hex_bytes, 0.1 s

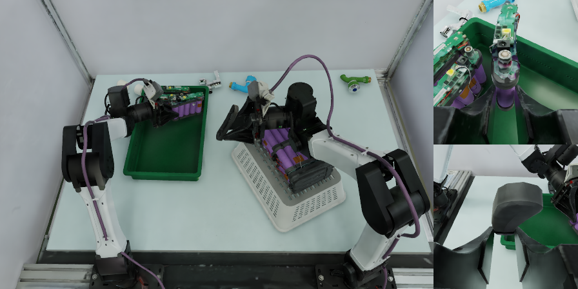R -11 703 492, -100 1 -7, -7 1 100, 25. L -194 872 699, 85 23 47, 48 0 -88, 21. Camera 963, -5 84 54, 100 6 0

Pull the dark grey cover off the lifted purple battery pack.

800800800800800800FFF7BE802813800800800FFF
